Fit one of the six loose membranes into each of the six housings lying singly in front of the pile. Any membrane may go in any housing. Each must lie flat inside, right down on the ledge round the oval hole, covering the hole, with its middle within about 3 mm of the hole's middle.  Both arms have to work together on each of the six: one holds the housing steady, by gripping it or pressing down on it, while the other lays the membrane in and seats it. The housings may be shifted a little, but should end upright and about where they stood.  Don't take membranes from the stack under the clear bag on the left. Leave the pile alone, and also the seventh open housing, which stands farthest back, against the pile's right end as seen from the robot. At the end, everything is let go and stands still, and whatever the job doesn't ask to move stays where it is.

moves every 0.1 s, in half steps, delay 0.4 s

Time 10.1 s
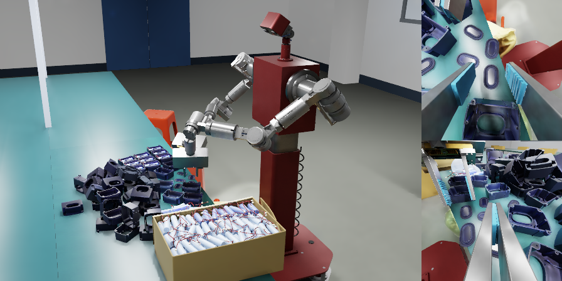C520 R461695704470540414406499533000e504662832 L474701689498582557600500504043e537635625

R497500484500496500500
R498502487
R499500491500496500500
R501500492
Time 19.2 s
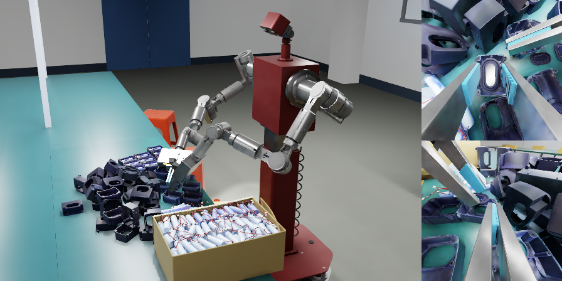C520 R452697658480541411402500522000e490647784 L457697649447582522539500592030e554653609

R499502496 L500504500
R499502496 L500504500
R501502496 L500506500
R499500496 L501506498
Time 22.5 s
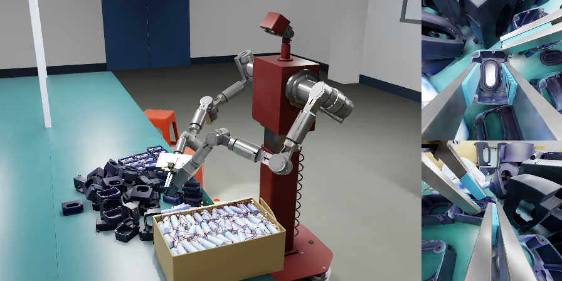C520 R451701656481540410402500521000e493646778 L456704649447582521536500593030e555655610

L500506500
R499504502 L500504500
R499504502 L499504502
L499504502
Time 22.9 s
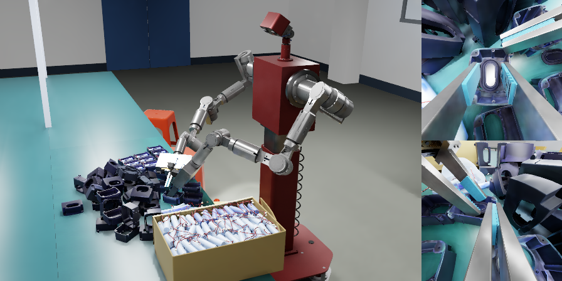C520 R451701656481540410402500521000e493646778 L456704649447582521537500593030e555655611

R502504501 L502504501
L500504500
L500506500
hold
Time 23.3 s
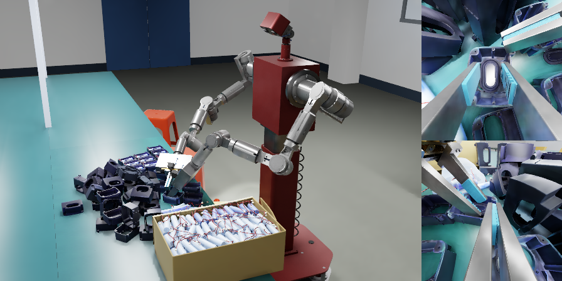C520 R451701656481540410402500521000e493647778 L456705649447582521536500593030e555656611

hold
hold
hold
R497500501 L499498497500500500514
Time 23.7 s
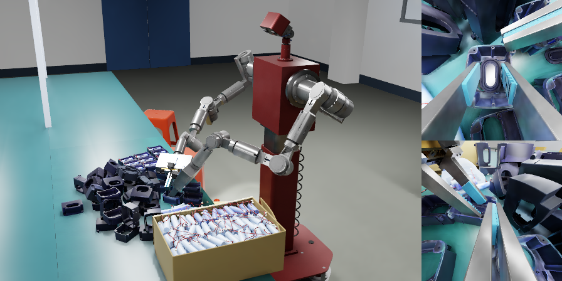C520 R451701656481539410402500521000e493647778 L456706649447582521537500593030e556656611

R495498502 L498496495500500500505
R495498502 L498498493
L498498495
L501500498
hold
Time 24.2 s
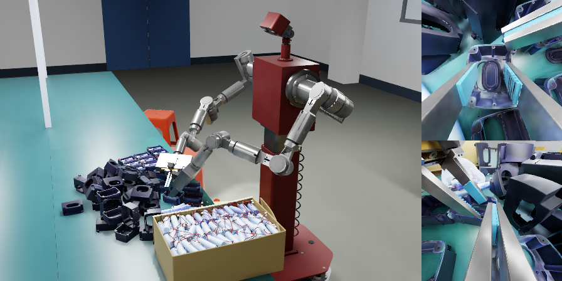C520 R451701656481540410402500521000e493647778 L456706649447582521537500593037e556656611

L502502501500500500484
L500500500500500500484
L500500500500500500493
L500502500
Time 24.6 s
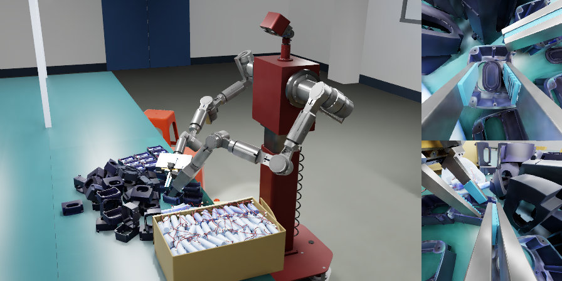C520 R451701656481540410402500521000e493646778 L456706649447582521537500593035e556656611

L500500500
L500496500
L500496500
L500496500
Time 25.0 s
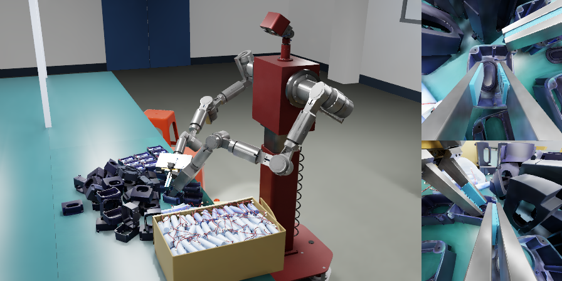C520 R451701656481540410402500521000e493646778 L456706649447582521537500593020e556656611

L500496500
L500494500
L500494500
hold
hold
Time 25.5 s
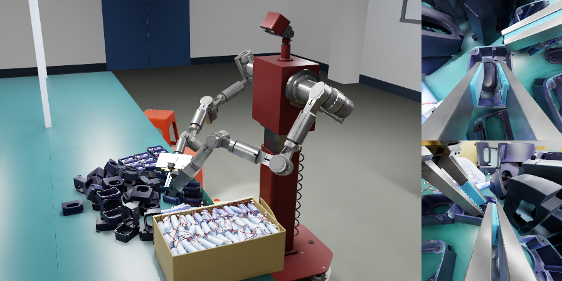C520 R451701656481540410402500521000e493646778 L456706649447582521537500593019e556656611

hold
hold
hold
L499500502500500500481
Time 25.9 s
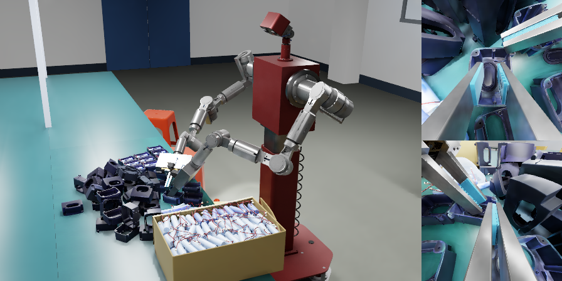C520 R451701656481540410402500521000e493646778 L456705649447582521537500593019e555655610

R500502500 L500500506500500500481
R503502499 L502500507
L502502507
R502502501 L500502506
R502504501 L500502506
R503504499 L501500504
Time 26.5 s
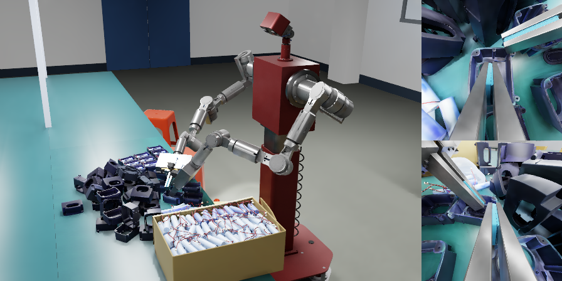C520 R451701656481540410402500521000e493646778 L456705649447582521537500593000e555655611

L501500504
L501500504
L502500505
L502500505
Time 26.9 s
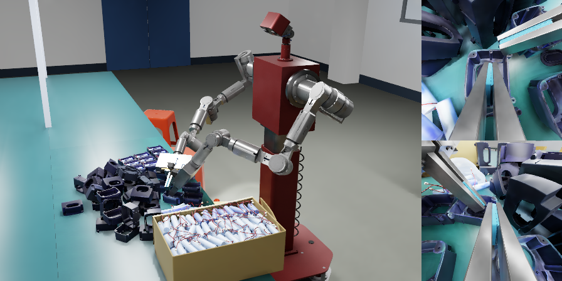C520 R451701656481540410402500521000e493646778 L456705650447582521537500593000e555656611

L502500505
R502502501 L502500505
L502500505
L501500504
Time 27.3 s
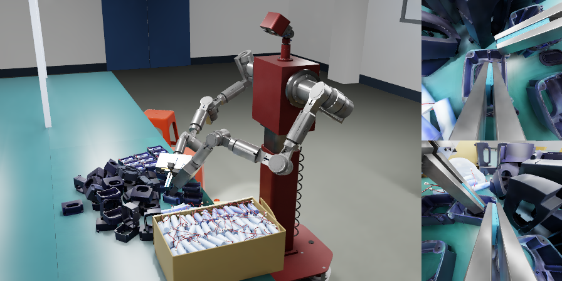C520 R451701656481540410402500521000e493646778 L456705651447582521537500593000e555656612

R502502501 L501500504
hold
hold
hold
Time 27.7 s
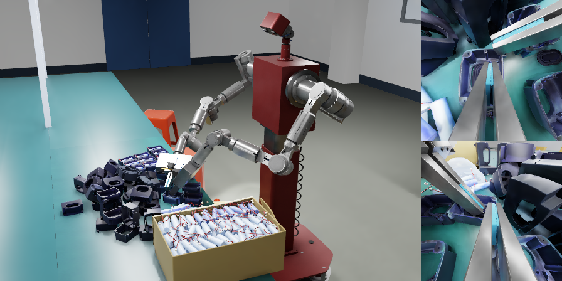C520 R451701656481540410402500521000e493647778 L457705652447582521537500593000e555656612

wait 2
R501500498 L504502501
R499500497500496500500 L506506502
L504510501
L500510500
L499508497
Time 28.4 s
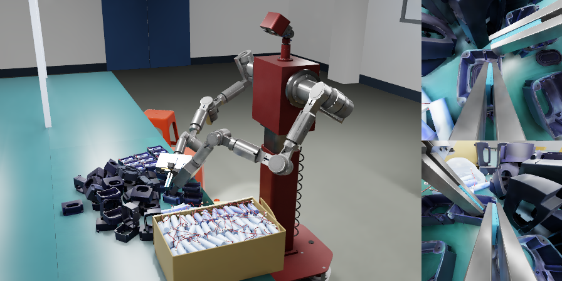C520 R451701656481540410402500521000e493646778 L457705652447582521537500593000e555656612

L502510494
L502510494
L502508494
L501502492
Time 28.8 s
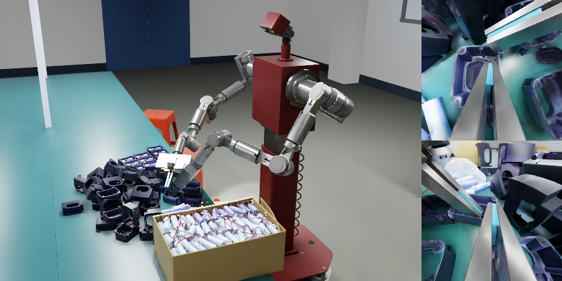C520 R451701656483540410402501519000e493645777 L458706653447582521537500593000e556657612

L497498490
L497500490
L498502489
L498500489
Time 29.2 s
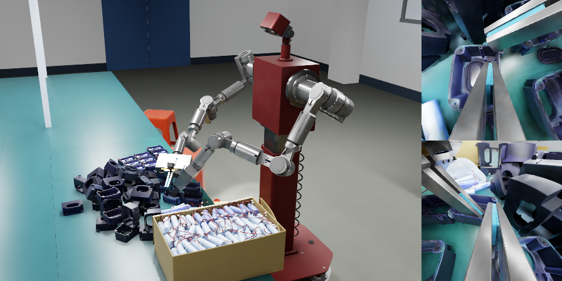C520 R451701656483540410402501519000e493645777 L457707653446581522537500593000e557658612

L498498489
L497494497
Re505510504 L494490504
R497492501e499504508 L497482501
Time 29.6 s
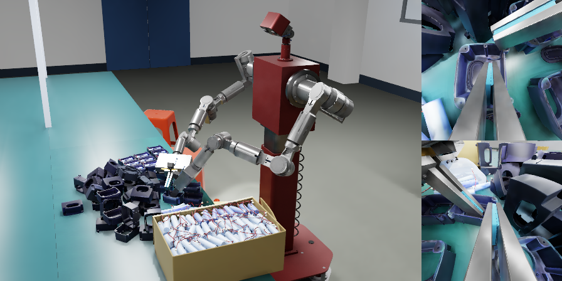C520 R451701656483540410402501519000e493646777 L457707651447582522537500593000e557657611

R495484502 L503476492
R497488501 L504484495
R497492501 L501486498500498500524
R500490500 L501480498500498500524
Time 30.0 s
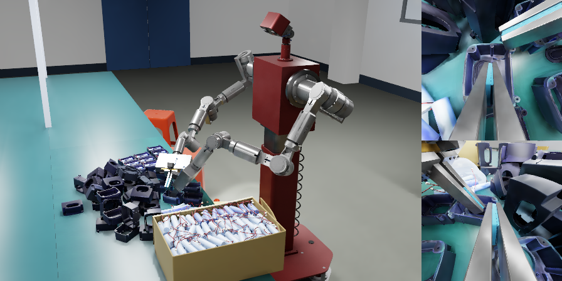C520 R451701655483540410402500519000e493646777 L457706649447582521537500593000e556656611

R500490500 L500482500500500500510
R500494500 L498490499
L500496500
R501498498 L500496500
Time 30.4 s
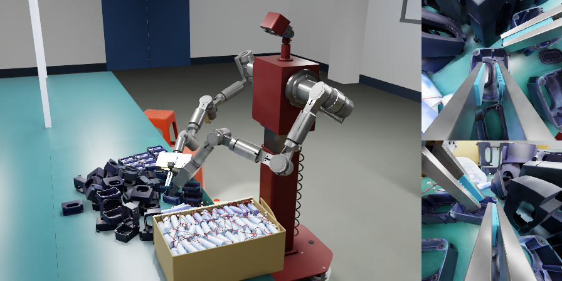C520 R451700656483541410402500519000e492645778 L457702649447582521536500593019e556655610

R501496498 L500494500
R500496500 L500494500
L500496500
hold
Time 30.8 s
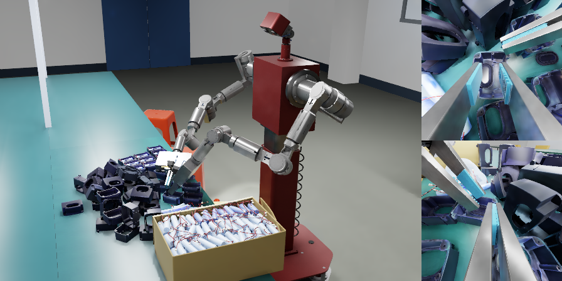C520 R451699656483541410402500519000e491645779 L457701649447582521537500593024e555654610

R501498498 L500496500500500500518
R501496498 L500494500500500500518
L500494500500500500506
hold
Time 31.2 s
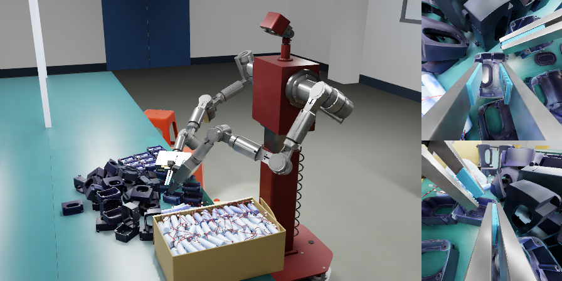C520 R451699656483541410402500519000e491645779 L457700649447582521537500593024e555654610

hold
hold
hold
R511494500499498497539 L500500500497510497500
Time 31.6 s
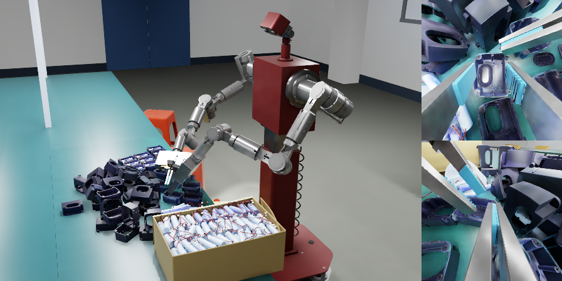C520 R451699656483541410402500519000e491644779 L457699649447582521537500593042e554653609

R520486497499496496539 L503498499494518494500
R516488497499496497521 L503496497496514494500
R520490497499496497500 L501496498496516494500
R527492495499494496500 L502500501494520494500
R530490494499494496500 L500496500494520494500
R527490497499494496500 L503498499493520491500
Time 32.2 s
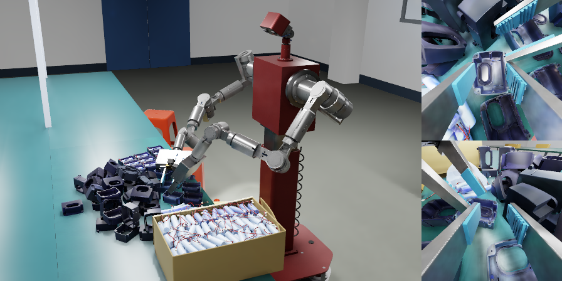C520 R452697656484541410402501518038e489643781 L458699649451585522544502590042e552651608

R527492497499494496500 L503498499493520491500
R525490496499494496500 L503498499494520492500
R515496499 L501498498497512497500
R515498501501496498500 L501498498495512496500
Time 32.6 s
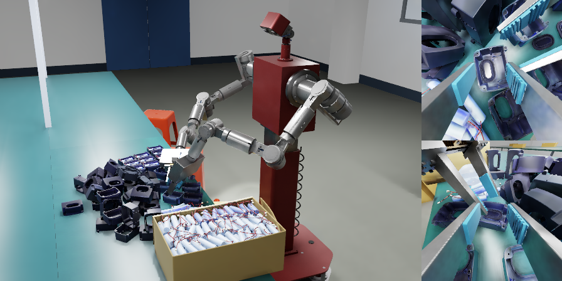C520 R458695655489541409401505514038e488642781 L458699647459588524556503583042e549645608

R523496500501494496500 L503500497493518491500
R528494499502494494500 L503498499494520492500
R527496501502494494500e495498507 L501498498494522494500
R527498503501494496500e497500508 L501500496493522491500
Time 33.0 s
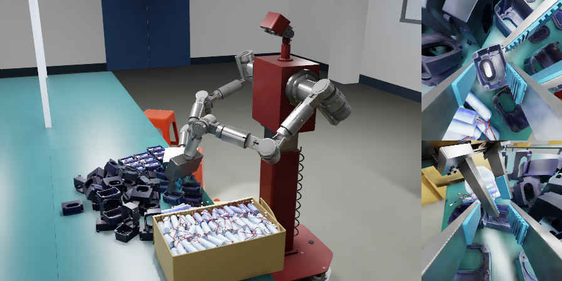C520 R463693654494541409401508510038e487640782 L459698647467591525566504575042e544639609

R526498505503494499500 L503498499493520491500
R528498506504494495500 L502498501494518494500
R526500505504494495500 L500498500496516494500
R526502505503494497500 L501498498496516494500
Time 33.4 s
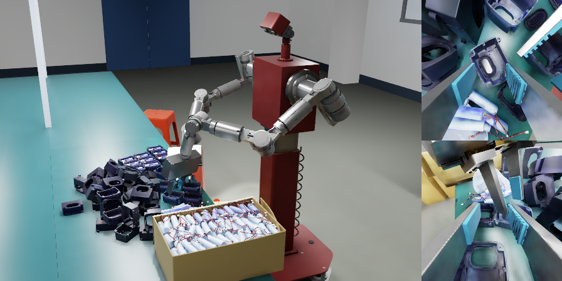C520 R469693654500542409401512506038e485638782 L459699646476594525577503563042e540633613

R525500507503496497500 L500498500497510497500
R526498509506496496500 L497498503499504497500
R523500508506496496500 L497498501499504497500
R523504508505494498500 L497496501
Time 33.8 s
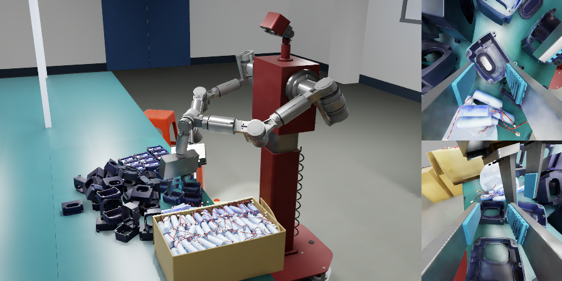C520 R475692655505544410401514502038e484635783 L460699645485596523585501552042e535626619

R526508511505494498500
R525508513506496500500
R516506510
R513504511504496499500
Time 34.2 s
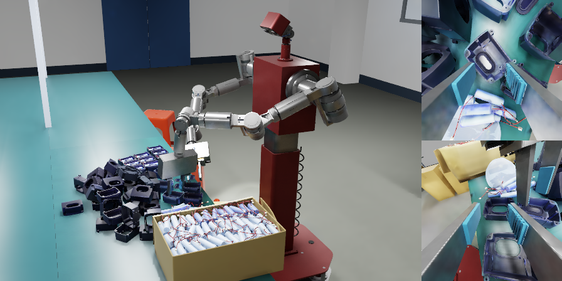C520 R480693657509547412402518500038e482634784 L460699645488597522588500548042e533621623

R517506517508496496500
R516506514507496498500
R516506516508498501500
R516506521511500500500
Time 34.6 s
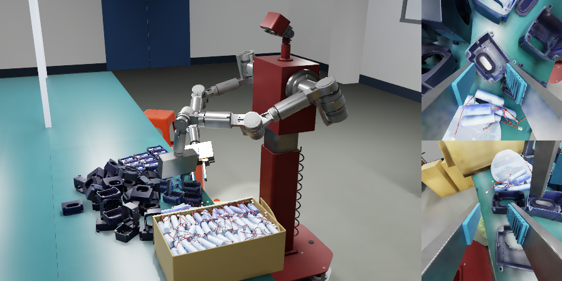C520 R485694659512550414402520498038e482634786 L460699646488597522588500548042e533621623

R515506524510498501500
R508504513
R503502516506500502500
R504502525510502501500
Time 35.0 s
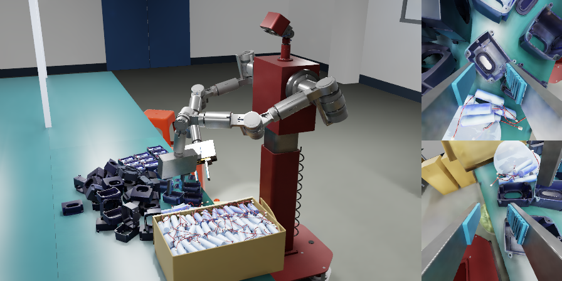C520 R488696663514555418403522498038e481633787 L460699645488597522588500548042e533621623

R501502526511502504500
R495502526511504506500
R491502526509504505500
R489500524509504505500
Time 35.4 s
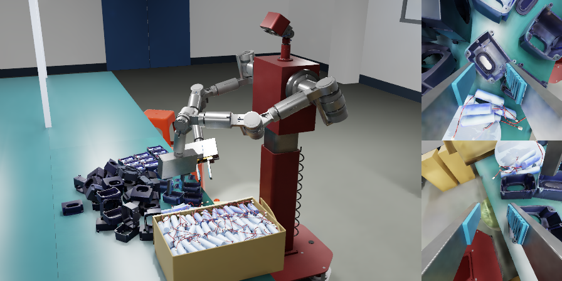C520 R490696667514560421403523500038e481633789 L460699645488597522588500548042e533621623

R484500522509508505500
R480502521506508506500
R480502521506508506500
R477502517504508506500
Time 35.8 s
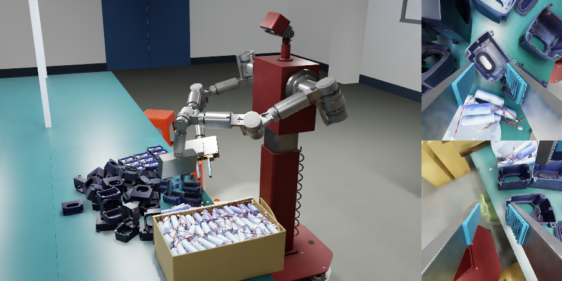C520 R489697672510566426402520505038e480633792 L460699645488597522588500548042e533621623

R476502515504508508500
R476502515504508506500e507520511
R474500512502508507500e509528510
R475502510501510504500
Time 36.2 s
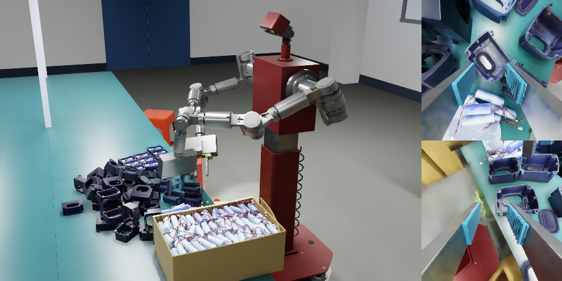C520 R486697676504570429402516511038e479633794 L460699645488597522588500548042e533621623

R473500510501508504500
R483498507501504504500
R483502507501506504500e517536506
R476504507500510506500e523548508
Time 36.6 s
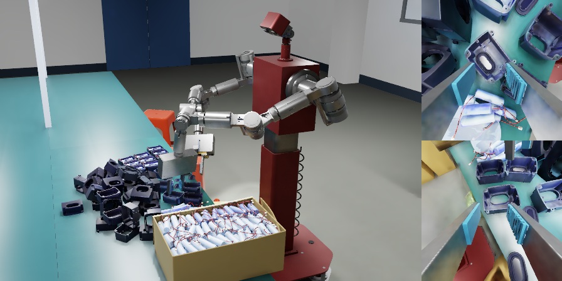C520 R480696679495571430402511519038e480636796 L460699645488597522588500548042e533621623

R478508509498510506500
R478504507498508506500
R475500506498508506500
R475500506498508506500e522536504
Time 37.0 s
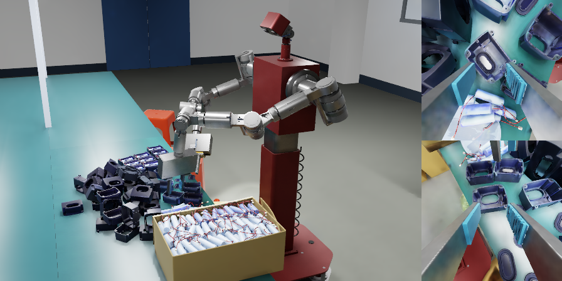C520 R474696681488571431403507524038e481639798 L460699645488597522588500548042e533621623

R484502503499506504500e527542503
R489504502497506501500
R485500501497506503500
R482498502497504503500
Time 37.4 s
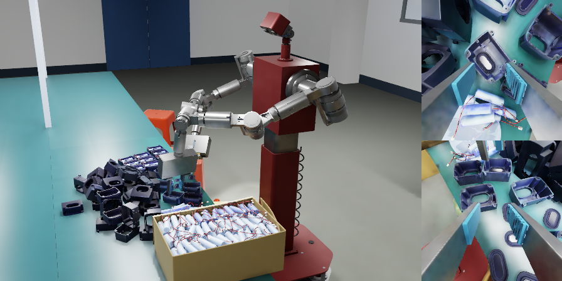C520 R469697682480569430405504530038e483643799 L460699645488597522588500548042e533621623

R484498503499504504500e516522502
R487498502499504504500e520526498
R489502500497504501500
R487502500497504501500
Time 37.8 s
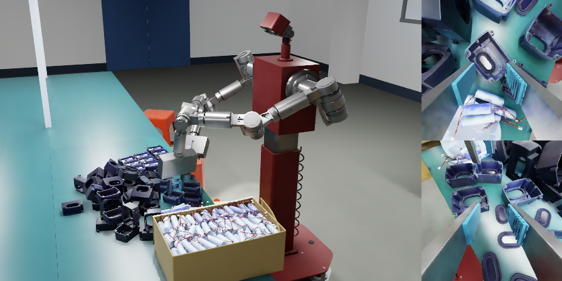C520 R466697682476567430406502534038e487648799 L460699645488597522588500548042e533621623

R489502500497504501500
R491502501
R491502501499502502500e513516498
R494500500e515518499
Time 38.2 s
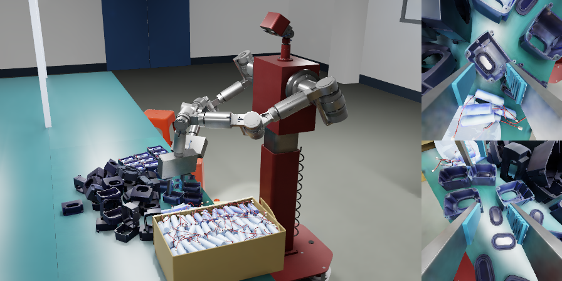C520 R463697683473566430407501537038e489651800 L460699645488597522588500548042e533621623

R500504500
R500506500499502502500
R500506500
R501506498
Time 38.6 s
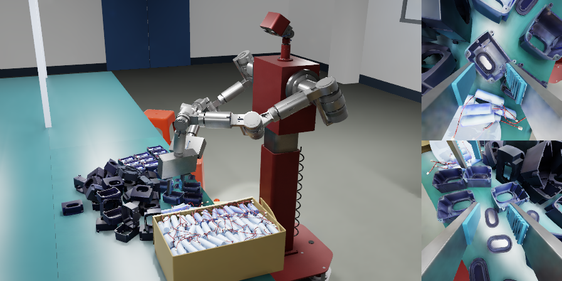C520 R461697683470564430408500539038e490653800 L460699645488597522588500548042e533621623

R501506498
R501504498
R503504499
R502504501
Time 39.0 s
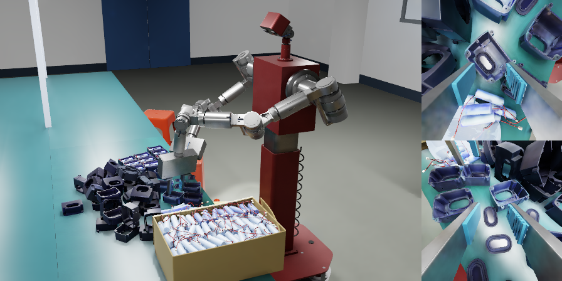C520 R460698683469564430408499540038e492655800 L460699645488597522588500548042e533621623

hold
R500504500
R500506500e509510499
R500504500e511510500
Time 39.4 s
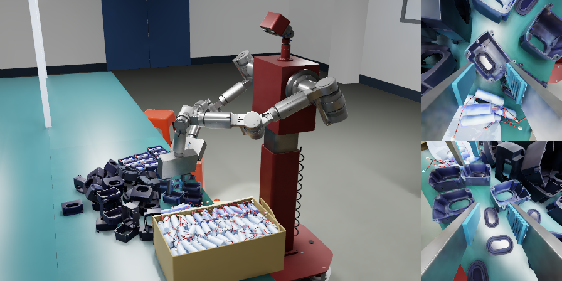C520 R460698683469564430408500540038e492655799 L460699645488597522588500548042e533621623

R500504500
R500504500
R502504501
hold
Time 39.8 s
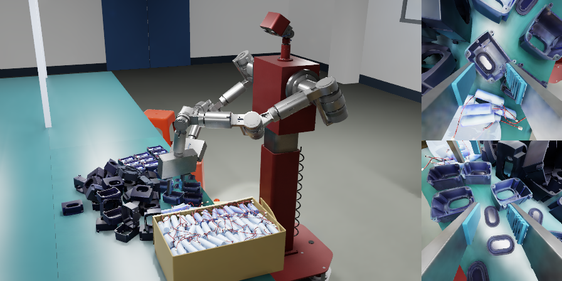C520 R461700683469564430408500540038e493656799 L460699645488597522588500548042e533621623

hold
hold
hold
R501510498
